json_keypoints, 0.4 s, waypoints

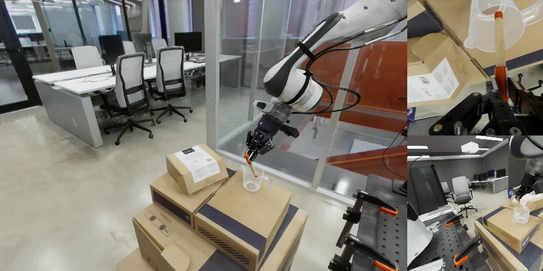R 554 -54 166, 23 51 -83, -89 45 3, 16. Camera 267 552 595, 57 -68 -46, -78 -63 -2
{"arm": {"points": [525.8, -115.5, 265.1, 570.0, -62.5, 165.3, 537.8, -46.1, 166.2]}}

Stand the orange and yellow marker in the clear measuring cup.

{"arm": {"points": [529.6, -117.0, 235.1, 566.9, -62.9, 134.1, 549.0, -54.1, 134.2]}}
